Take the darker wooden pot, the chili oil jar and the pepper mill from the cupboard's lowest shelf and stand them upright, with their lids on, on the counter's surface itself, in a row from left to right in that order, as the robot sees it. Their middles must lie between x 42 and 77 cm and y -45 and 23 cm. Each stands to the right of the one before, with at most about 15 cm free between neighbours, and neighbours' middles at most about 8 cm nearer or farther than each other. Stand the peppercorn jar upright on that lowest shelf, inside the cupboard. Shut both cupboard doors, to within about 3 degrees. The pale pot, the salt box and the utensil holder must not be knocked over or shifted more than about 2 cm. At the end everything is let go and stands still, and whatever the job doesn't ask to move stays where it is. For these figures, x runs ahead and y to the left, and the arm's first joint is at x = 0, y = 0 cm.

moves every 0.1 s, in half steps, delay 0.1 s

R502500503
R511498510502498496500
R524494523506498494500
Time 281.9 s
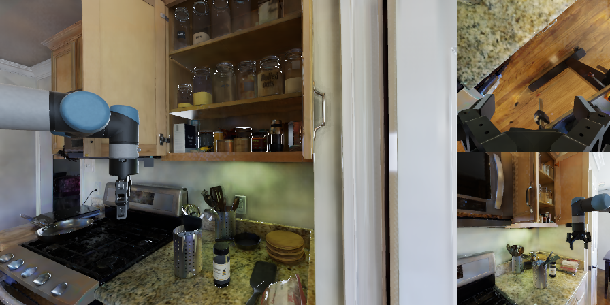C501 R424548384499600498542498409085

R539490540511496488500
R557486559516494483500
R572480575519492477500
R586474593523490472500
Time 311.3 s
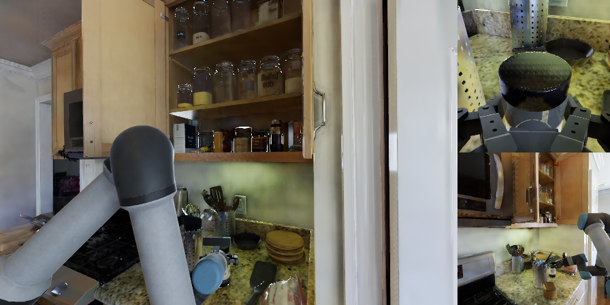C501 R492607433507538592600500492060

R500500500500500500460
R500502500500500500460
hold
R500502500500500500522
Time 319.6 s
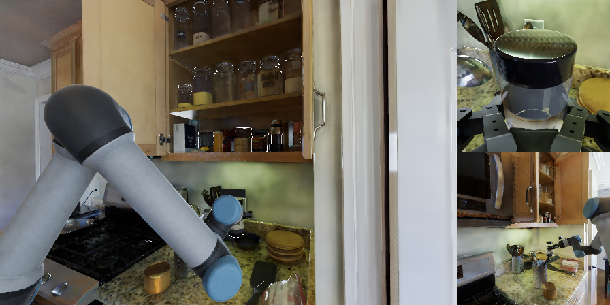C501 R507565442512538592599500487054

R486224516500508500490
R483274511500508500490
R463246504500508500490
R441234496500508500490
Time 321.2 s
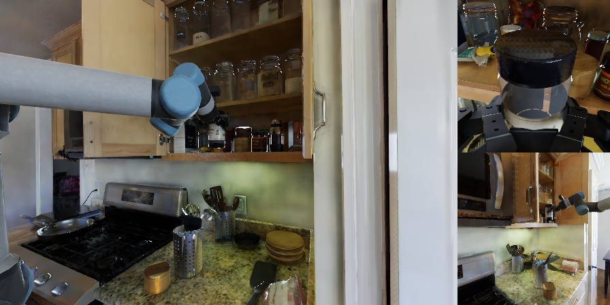C501 R488480440520537591598500479054

hold
R503506501
R503506501
R503506501
R503506501
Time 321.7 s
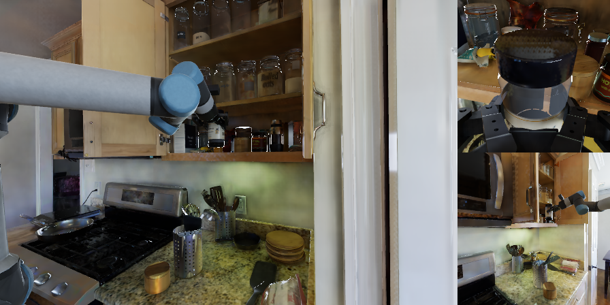C501 R488479440520537591598500479055

R503506501
R503506501
R503506501
R501504502
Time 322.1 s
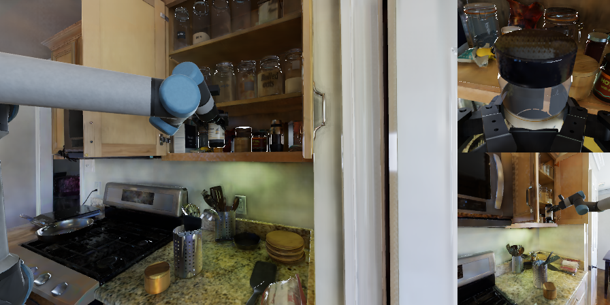C501 R488480440520537591598500479055

hold
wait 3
R504500510498502501490
R516502537496508500490
R530504578494514501490
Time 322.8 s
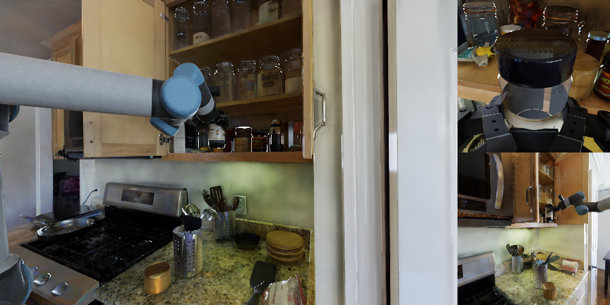C501 R489480441520538590598500478055

R541504623493522500490
R544504666494530499490
R539504692499536498490
R526502702503538498490
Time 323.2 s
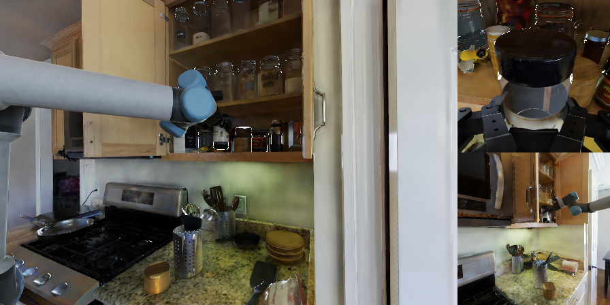C501 R493482453527541587596500471055

R511500689508536497490
R501498650509528499490
R497496601506518499490
R496496561504512500490
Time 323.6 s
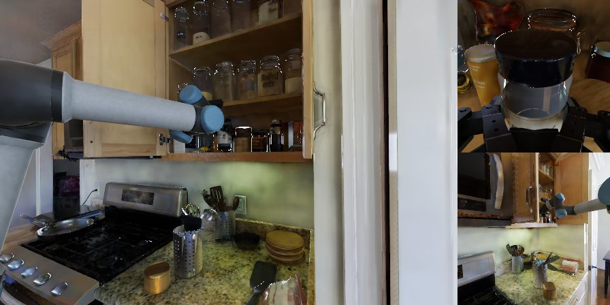C501 R495482475540539583590500457055

R498494532504506500490
R500494514
R500494507
R499494503
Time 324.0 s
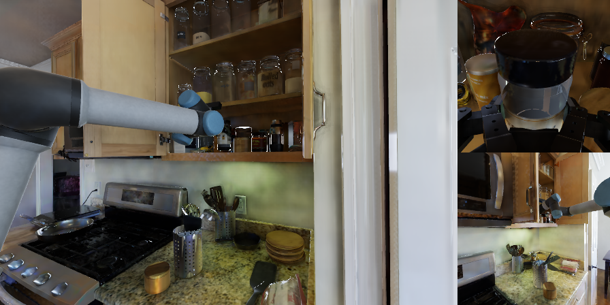C501 R495483481542538582589500454055

R501494502
R500496500
hold
hold
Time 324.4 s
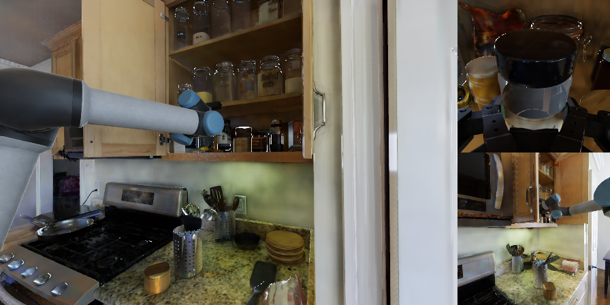C501 R495482481543537582589500454055

hold
R500508500
R500514500
R500518500
R500522500
R500522500
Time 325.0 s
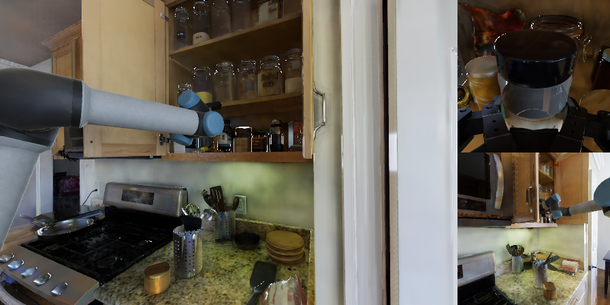C501 R495482481543537583589500454054

R500522500
R500518500498500501531
R500516500498500501531
R500512500498500501531
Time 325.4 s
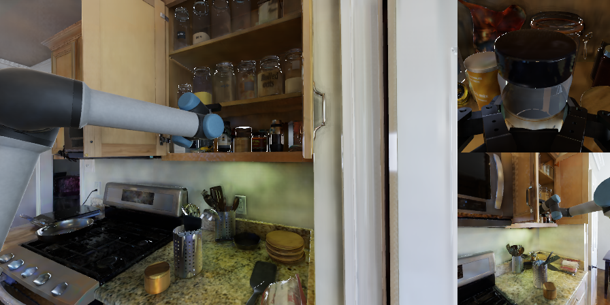C501 R495484481543537583589500454054

R500510500498500501531
R500508500498500501526
R500508500498500501511
R500508500
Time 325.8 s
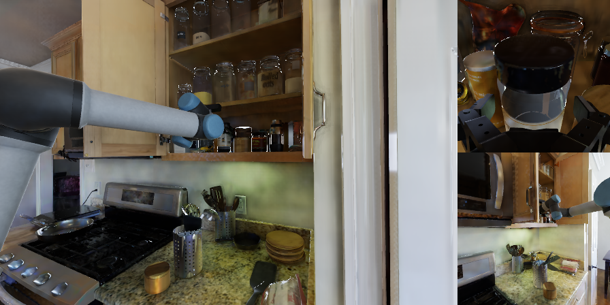C501 R495484481543537582589500454085

R500508500
R500506500
hold
hold
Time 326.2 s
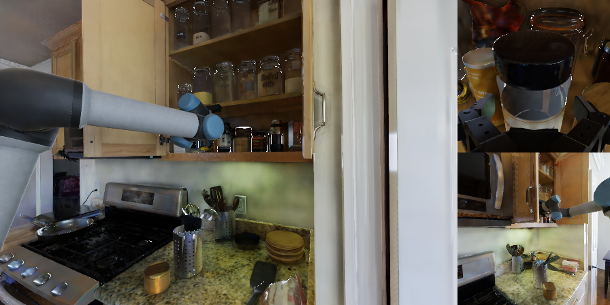C501 R495485481543538582589500454085

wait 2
R497496492
R492494484
R487490475
R483482468
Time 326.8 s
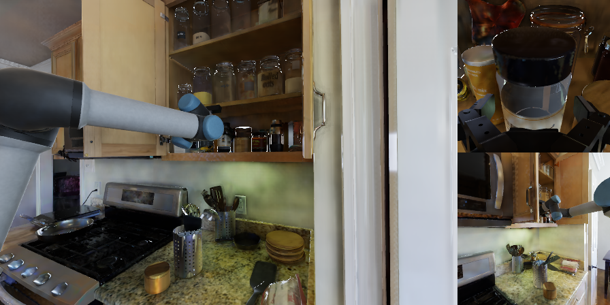C501 R495486481543538582589501454085

R482476464
R481470462
R481466462
R481464462
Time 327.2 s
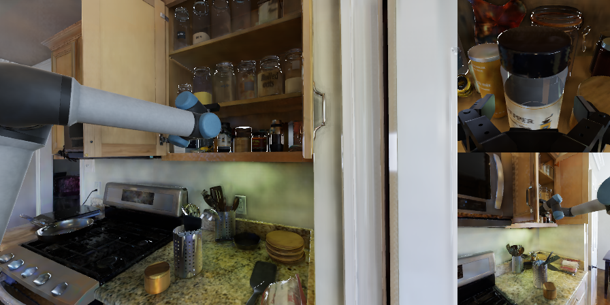C501 R493485477543538582589501454085

R482462464
R482460464
R482460464
R480460463
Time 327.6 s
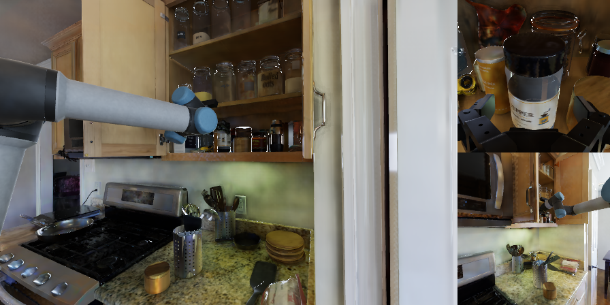C501 R491481473543538582589501454085

R480462463
R480462463
R485468472
R489474479
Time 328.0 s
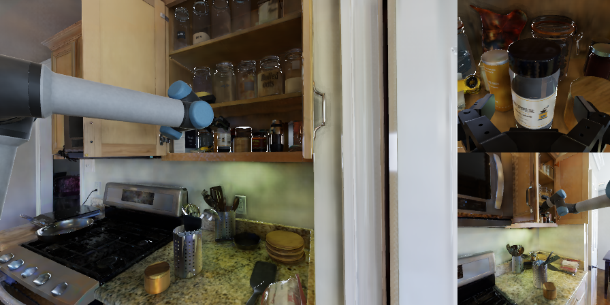C501 R489478470543538582589501454085

R493482485
R496486490
R497488492
R497490495
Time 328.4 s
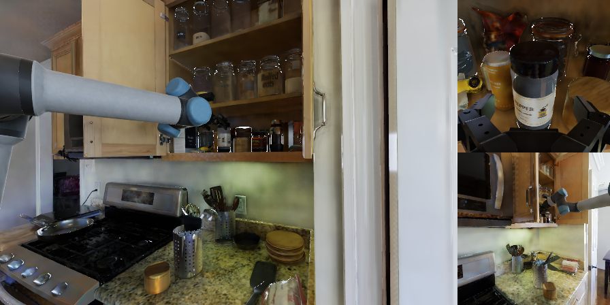C501 R488476468543538582589501454085

R498492497
R499496498
hold
hold
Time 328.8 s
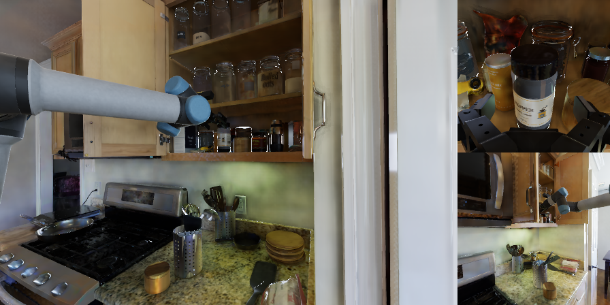C501 R488475467543538582589500454085

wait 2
R534500491500502500500
R620494459502508499500
R725488408503518498500
R709488413503516498500
R770486366503522498500
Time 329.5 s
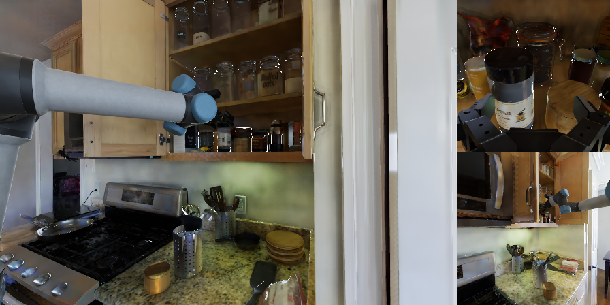C501 R499474463545537581587500451085

R706490392503516498500
R728490363503518498500
R699492370503516498500
R650494400502512499500
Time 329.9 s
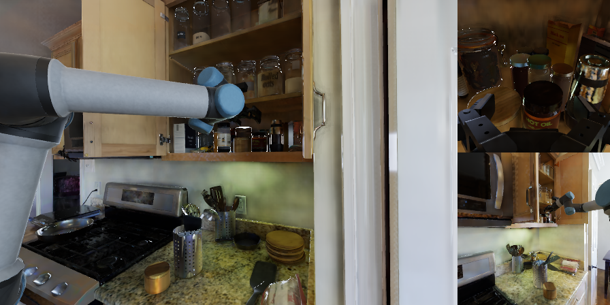C501 R527473448552535578583500444085

R601498431502508499500
R557500463
R529502482
R516502492
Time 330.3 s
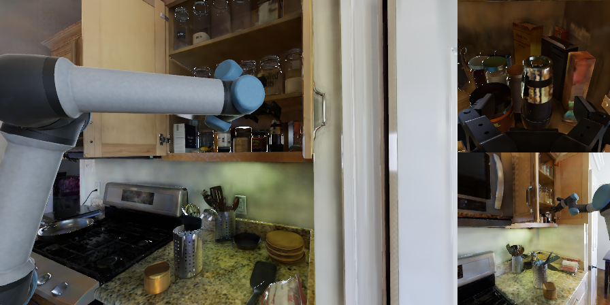C501 R541472438555534576581500441085

R509502499
R506502501
hold
hold
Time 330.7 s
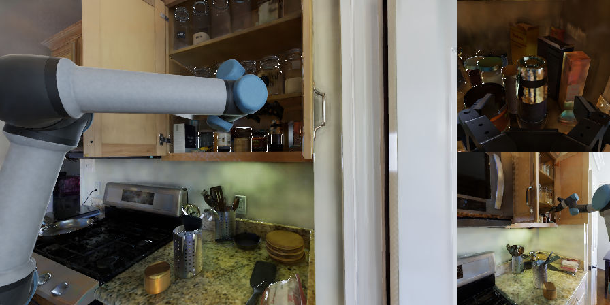C501 R543472438556534576581500441085

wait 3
R503504508
R508508516
R513510525
R517512532
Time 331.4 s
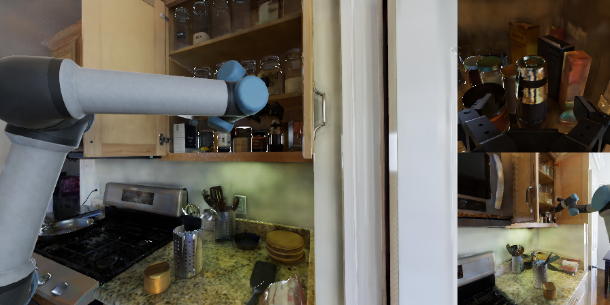C501 R543472439555534576581500441085

R519514535
R520514537
R521516538
R521516538
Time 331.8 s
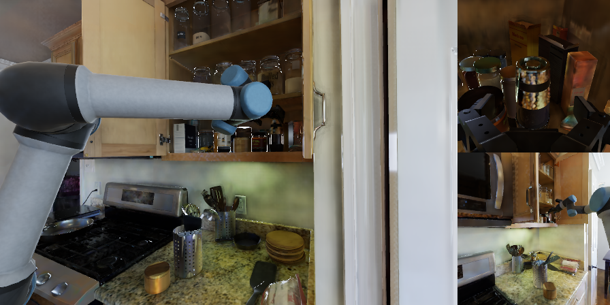C501 R545474443555534576581500441085

R523516537
R523516537
R524514535
R524514535
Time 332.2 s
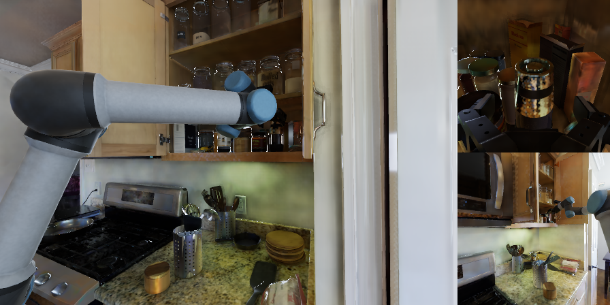C501 R548476447555534576581500441085

R520510528
R517510524
R516510523
R516510523
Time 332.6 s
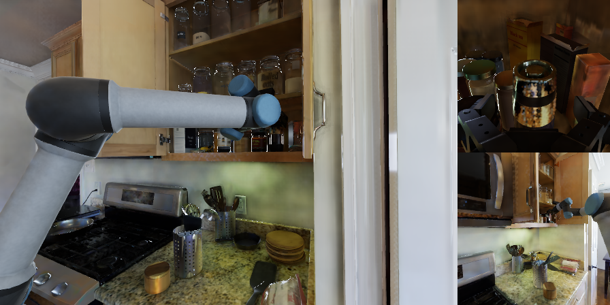C501 R551478451555534576581500441085

R512508516
R512506516
R511506514
R510506513
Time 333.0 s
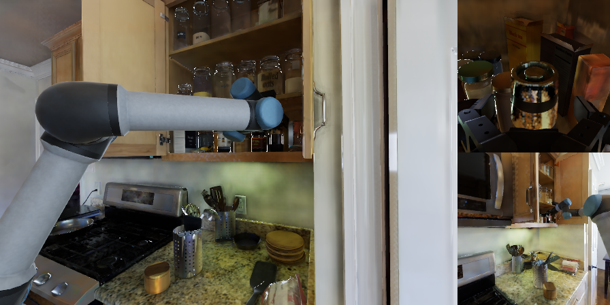C501 R552479453555534576581500441085

R506504510500502500460
R504504507500502500460
R502502503500502500460
hold
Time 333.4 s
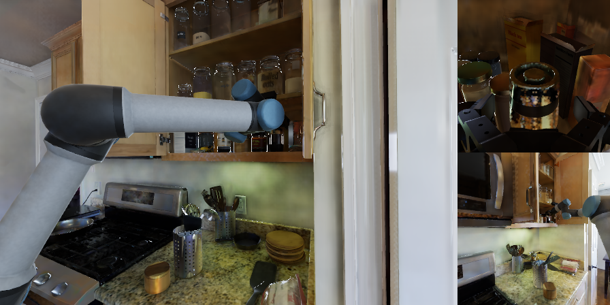C501 R553479454556534576580500441078

R500500500500500500460
R500500500500500500460
R500500500500500500460
R500500500500500500460
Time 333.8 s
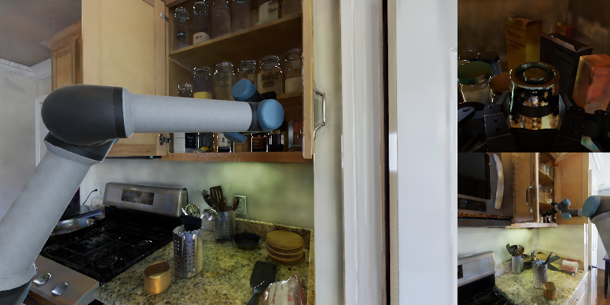C501 R553479454556534575580500440051

R500500500500500500460
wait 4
R500490500
R500482500
R500470500
R500462500
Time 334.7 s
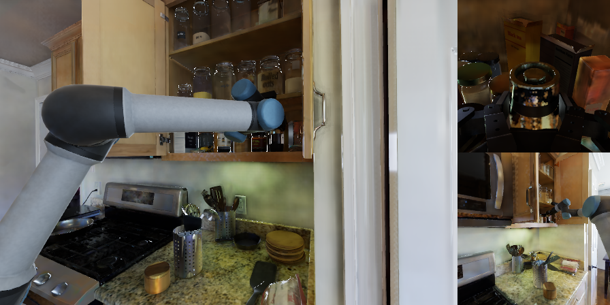C501 R553478454556534575580500440051

R500464500
R500472500
R500482500
R500490500
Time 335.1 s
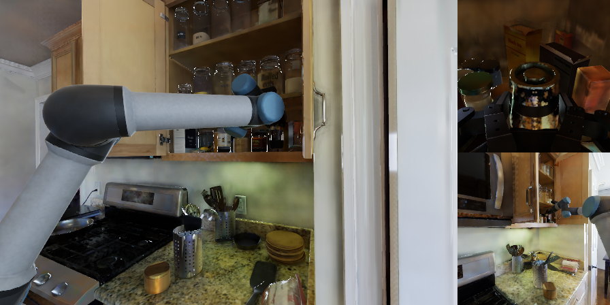C501 R554475454556534575580500440051

R500494500
R500496500
hold
hold
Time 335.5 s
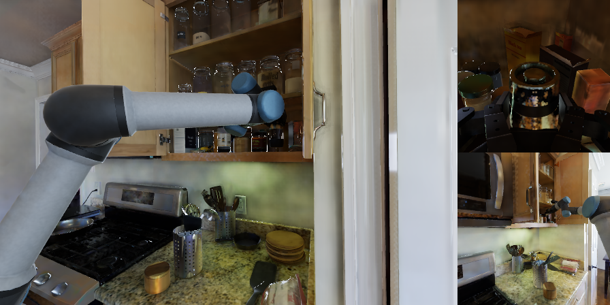C501 R554474454556534575580500440051

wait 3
R492496486
R472488454
R441480412
R407472372
R379474347500502500490
